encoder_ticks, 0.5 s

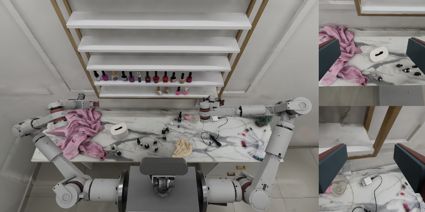R joints 29 66 -12 -115 59 106 94, 541 -336 465, 77 -42 -49, -32 -91 27, 59. L joints -26 44 -37 -118 -100 118 -74, 425 390 559, 57 -3 -82, 0 -100 3, 78. Camera -114 18 1359, 55 0 -83, 0 -100 1
2377,2802,1915,741,2717,3253,3117,59,1754,2545,1627,706,913,3395,1211,78

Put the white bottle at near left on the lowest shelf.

2402,2770,1886,730,2744,3270,3119,60,1761,2543,1625,709,912,3392,1224,78
